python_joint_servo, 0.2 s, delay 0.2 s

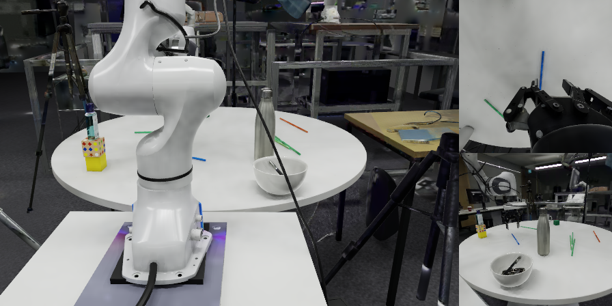R joints 0 14 2 -131 2 147 -62, 537 23 102, 3 1 -100, -89 46 -3, 66. Camera -728 -139 478, 94 1 -34, 1 -100 0
arm.servo_j([0.005, 0.243, 0.036, -2.293, 0.034, 2.564, -1.079])
arm.gripper.move(0.066)

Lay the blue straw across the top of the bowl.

arm.servo_j([0.068, 0.404, 0.035, -2.110, 0.016, 2.508, -0.975])
